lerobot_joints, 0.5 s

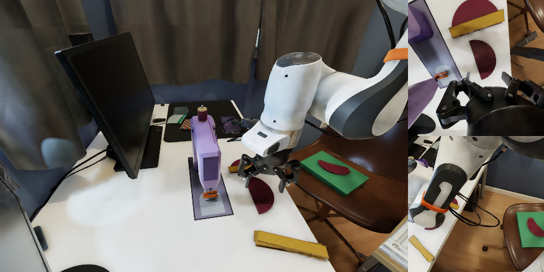R joints 9 26 37 -135 -37 154 -64, 318 389 54, 0 3 -100, -62 -78 -2, 89. Camera 98 691 460, 74 -39 -55, -48 -88 -2
{"j1.pos": 9.0, "j2.pos": 25.9, "j3.pos": 36.9, "j4.pos": -135.2, "j5.pos": -37.2, "j6.pos": 154.1, "j7.pos": -63.9, "grip.pos": 100}

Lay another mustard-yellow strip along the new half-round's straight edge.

{"j1.pos": 14.5, "j2.pos": 20.1, "j3.pos": 35.9, "j4.pos": -139.7, "j5.pos": -30.5, "j6.pos": 153.9, "j7.pos": -38.3, "grip.pos": 100}
